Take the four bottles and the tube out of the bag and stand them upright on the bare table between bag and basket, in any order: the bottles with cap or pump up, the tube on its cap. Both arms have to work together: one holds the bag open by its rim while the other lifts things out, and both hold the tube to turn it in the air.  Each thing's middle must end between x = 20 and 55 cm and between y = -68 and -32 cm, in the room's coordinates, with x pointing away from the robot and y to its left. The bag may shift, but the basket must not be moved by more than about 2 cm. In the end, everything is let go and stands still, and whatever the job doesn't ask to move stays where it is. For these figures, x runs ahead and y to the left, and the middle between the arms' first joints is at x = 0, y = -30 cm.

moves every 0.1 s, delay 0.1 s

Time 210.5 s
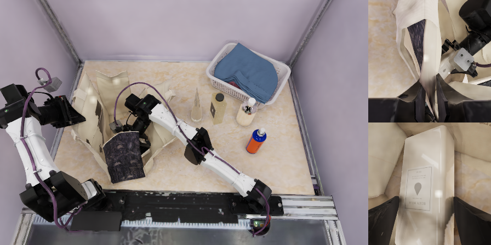C562 R439732341445554436442530576080 L405678355535567565591458495013

R503506501503504505490
R503506501503504505490
R503506501503504505490
R503506501502504505490
R503506501503504505490
R503506501502504505490
R503506501502504505490
R503506501503504505490
R500504504500500501514
R500504504500500501508
R500504504500500501508
R496500506501500504500
R491489508501500509500
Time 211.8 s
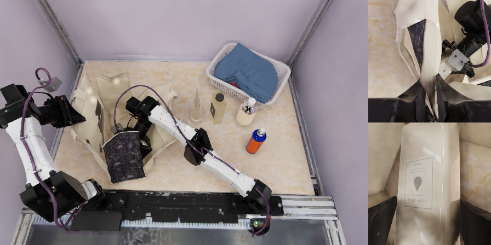C562 R442736340449557435444535575087 L405678355535567565591458495013

R490487508501500509500
R490487507501500509500
R487476509504500511500
R484464511507501514500
R483452511508501516500
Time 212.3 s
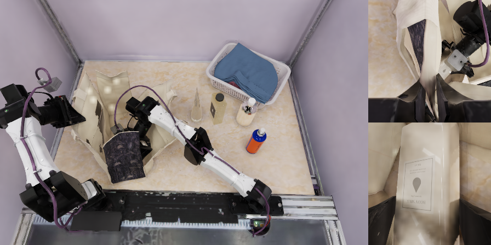C562 R441736340449556435443534574087 L405678355535567565591458495013

R483440512510501518500
R485441511509501517500
R485442511509501517500
R486446510508501516500
R488453508507500514500
